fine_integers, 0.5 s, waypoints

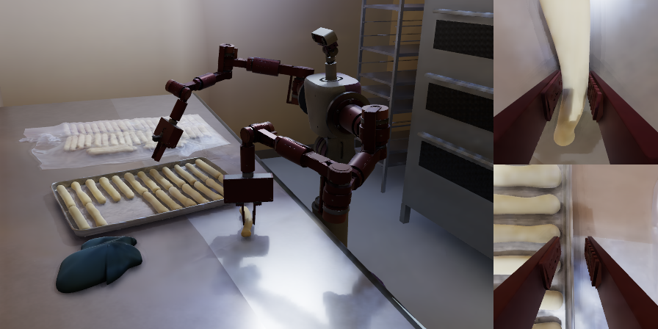R 712 -216 70, 48 11 -87, 28 -96 4, 26. L 439 360 21, -2 1 -100, -99 16 2, 26. Base. Camera 773 1849 777, -20 -92 -34, -98 21 0
71175,-21556,6957,-29717,-4408,-7814,2594,43893,35982,2131,20307,-23894,-294,2583,0,0,0

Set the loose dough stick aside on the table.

71174,-21572,6987,-29718,-4444,-7784,2461,44156,35942,4949,20300,-23988,-123,2486,-28,-1,10
